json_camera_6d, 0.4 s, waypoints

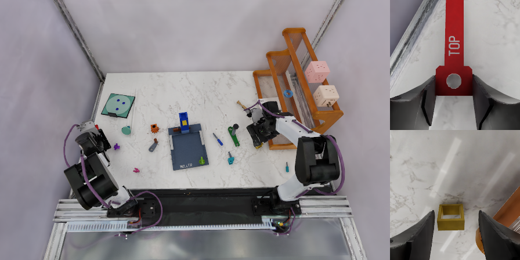R 309 54 1025, -12 25 96, 88 -42 22, 52. L -455 59 1023, -37 -40 84, 89 -39 21, 41. Camera 953, -1 -50 -87
{"right": {"position": [0.309, 0.054, 1.025], "rotation": [-0.458, -0.873, 0.165, 0.880, -0.421, 0.219], "gripper": 0.052}, "left": {"position": [-0.455, 0.059, 1.023], "rotation": [-0.243, -0.827, -0.507, 0.895, -0.393, 0.211], "gripper": 0.041}}

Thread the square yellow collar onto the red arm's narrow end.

{"right": {"position": [0.309, 0.071, 1.033], "rotation": [-0.466, -0.858, 0.216, 0.878, -0.418, 0.232], "gripper": 0.053}, "left": {"position": [-0.455, 0.059, 1.023], "rotation": [-0.240, -0.828, -0.507, 0.900, -0.386, 0.204], "gripper": 0.000}}
